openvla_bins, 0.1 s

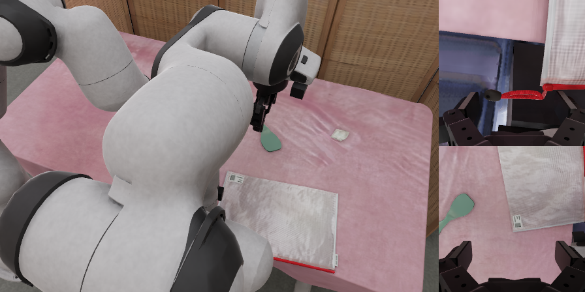R 105 -74 838, 0 56 83, -40 76 -52, 85. L -58 262 966, -6 75 66, 97 19 -14, 77. Camera 943, 0 -60 -80

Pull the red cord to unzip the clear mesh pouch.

128 128 128 128 128 128 255 128 128 128 128 128 128 222
